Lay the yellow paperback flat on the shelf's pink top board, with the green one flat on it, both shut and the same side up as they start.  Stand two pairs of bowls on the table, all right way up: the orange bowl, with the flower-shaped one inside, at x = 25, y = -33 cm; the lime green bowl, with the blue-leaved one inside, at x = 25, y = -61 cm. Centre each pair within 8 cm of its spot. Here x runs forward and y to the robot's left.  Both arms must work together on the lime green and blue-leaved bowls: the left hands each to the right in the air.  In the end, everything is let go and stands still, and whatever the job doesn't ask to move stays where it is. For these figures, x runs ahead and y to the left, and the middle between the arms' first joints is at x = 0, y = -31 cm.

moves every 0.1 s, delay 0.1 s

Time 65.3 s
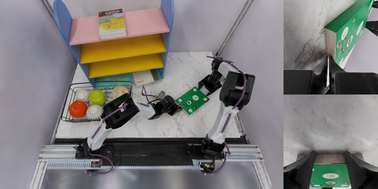C560 R603713373503600500558498419059 L560713344567558546548419533003

R496501496 L504479504502499496500
R496501497 L504479504502499496500
R496501497 L504479504502499496500
R496501497 L504478504502499496500
R496501497 L504479504502499496500
R496501497 L504478504502499496500
R496501496 L504478504502499496500
R496501497 L504478504502499496500
R496501497 L504479504502499496500
R496501497 L504478504502499496500
R500500500500500500500 L500500500500500500500
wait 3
R499500499 L502499502500499500500
R498500499 L504498503500498499500
R497500498 L506498505
R496501497 L508497506
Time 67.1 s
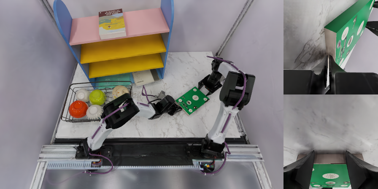C560 R603713374503600501558499419059 L560713344566559546549419533003

R496502496 L508494507501498498500
R495503494 L508490507502497496500
R494504493497501501500 L508486508503497494500
R493504492497501501500 L510483509504497493500
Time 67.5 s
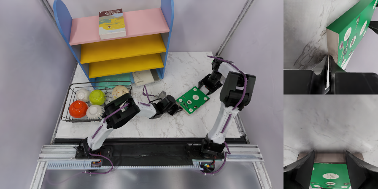C560 R604713374504600503559500419059 L561714344566560545550420533003

R493504492496501501500 L511480510505497493500
R494504492496501501500 L512477511505497492500
R494504492496501501500 L514473512505497492500
R494504492496501501500 L515470513505497492500
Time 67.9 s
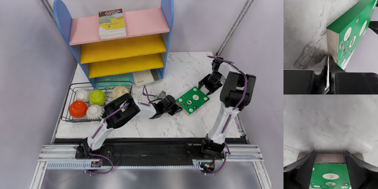C560 R604713374504600504559501419059 L561714345566560545550420533003

R494504492496501501500 L516467514505497492500
R493504492495501502500 L517464515506497491505
R493504491495501502500 L517460515507497489505
R493504491495501502500 L518456516508497487505
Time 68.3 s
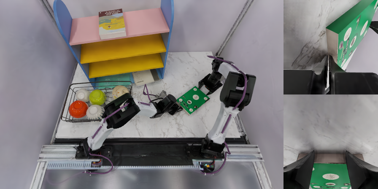C560 R604713375504600504559501419059 L561714345565562544552421534002

R493504491495501502500 L519453516509497485505
R493504491495501502500 L520450517510497484505
R492504490495501502500 L520448517510497483512
R492504490495501502500 L520447517511497482512
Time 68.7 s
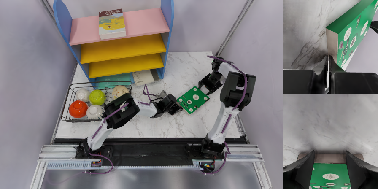C560 R604713375504600504559501419059 L561714345565562545552421534003

R491504489495502502500 L520445517512497481518
R488504486493502503500 L520446517513497480512
R487504484493502504500 L520443517514497479509
R484505482492502505500 L520442518514497478500
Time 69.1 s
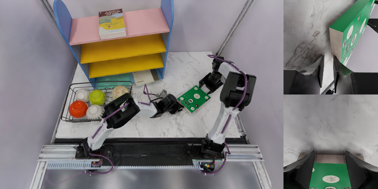C560 R606712377508599507560501420059 L562712345566559545550420531018

R484505482491502506500 L521439518515496476500
R485505482491502506500 L523435519515496474500
R485505482491502506500 L523432520517496472500
R485505482491502506500 L523432519516496472500
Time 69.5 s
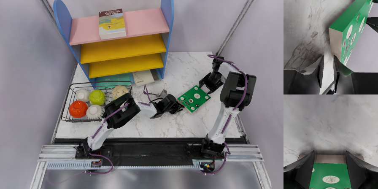C560 R606712377508599508560502420059 L563712346568557547549418529018

R484505481490502506500 L521433519515496474500
R483505481490502507500 L522430519516496472500
R483505480490502507500 L521430518515496473500
R482505480490502507500 L520430518514496473500
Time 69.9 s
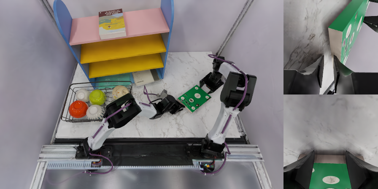C560 R607712378509599509560502420059 L564712346570552548546415526018

R481505479489502507500 L519431517513496475500
R480505479489502508500 L518431517513496476500
R480505479489502508500 L518431517513496476500
R480505479489502508500 L518431517512496476500
